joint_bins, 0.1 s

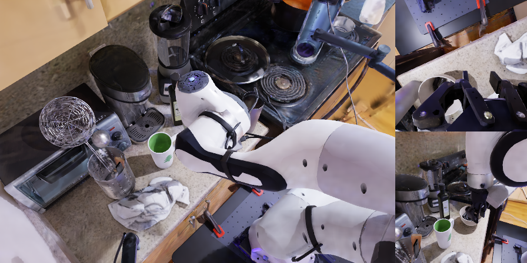R joints -8 -36 10 -160 2 119 25, 307 -3 206, -9 -7 -99, 45 89 -10, 43. Camera 65 303 1013, 34 -37 -86, -73 -68 1

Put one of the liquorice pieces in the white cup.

124 131 126 127 128 134 130 98
